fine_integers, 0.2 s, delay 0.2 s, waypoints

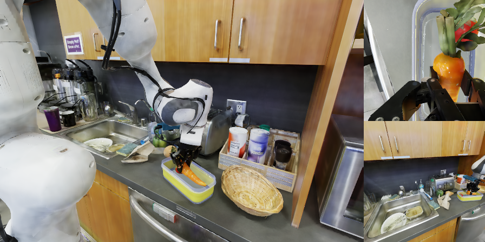R 428 -55 80, 6 21 -98, 95 -31 -1, 34. Camera -80 -370 483, 79 51 -33, 54 -84 1
42794,-5476,7968,-24238,-17598,-2527,3380

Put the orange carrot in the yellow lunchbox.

43287,-5872,3968,-24354,-17586,-2672,2
